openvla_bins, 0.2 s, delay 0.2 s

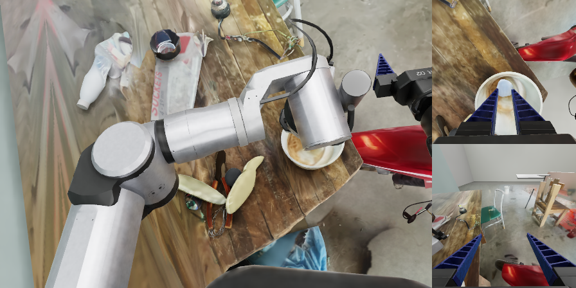R 353 -163 576, 1 -78 63, 98 -12 -16, 103. L 211 -29 712, 29 6 96, 93 24 -29, 30. Camera 714, -18 -39 -90

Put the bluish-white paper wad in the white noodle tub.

128 128 128 128 128 128 255 129 129 131 128 128 128 0
